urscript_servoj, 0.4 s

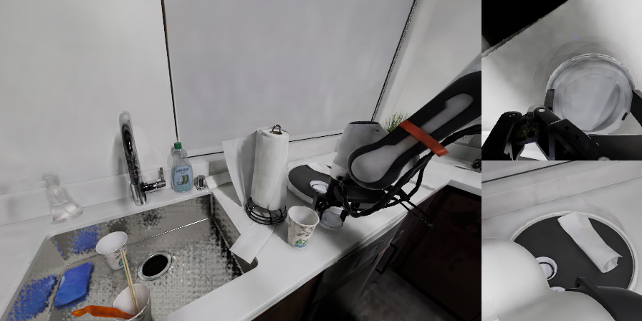R joints 6 6 2 -146 -1 153 34, 451 62 43, 0 0 -100, 44 90 0, 76. Camera 143 555 473, 83 -36 -42, -38 -92 5
servoj([0.1057, 0.0972, 0.0297, -2.5530, -0.0119, 2.6716, 0.5925])
rq_move(35)

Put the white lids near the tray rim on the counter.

servoj([0.1104, 0.1556, 0.0242, -2.5706, -0.0246, 2.7463, 0.6218])
rq_move(67)
